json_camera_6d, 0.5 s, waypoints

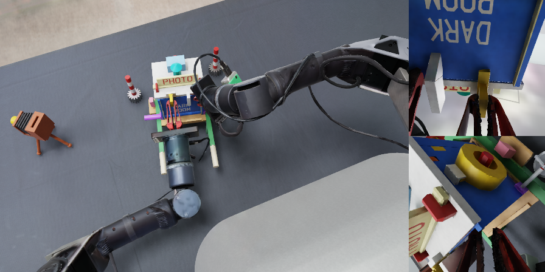R -17 -85 717, -43 -7 90, 55 77 32, 7. L -78 -75 697, -15 -96 24, -99 14 -3, 7. Camera 783, 0 -41 -91
{"right": {"position": [-0.017, -0.085, 0.717], "rotation": [0.720, -0.630, 0.292, 0.545, 0.773, 0.324], "gripper": 0.007}, "left": {"position": [-0.078, -0.075, 0.697], "rotation": [0.005, 0.243, 0.970, -0.989, 0.143, -0.030], "gripper": 0.007}}

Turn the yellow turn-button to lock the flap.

{"right": {"position": [-0.013, -0.084, 0.709], "rotation": [0.721, -0.629, 0.292, 0.546, 0.775, 0.320], "gripper": 0.006}, "left": {"position": [-0.077, -0.067, 0.695], "rotation": [0.002, 0.246, 0.969, -0.989, 0.143, -0.034], "gripper": 0.019}}
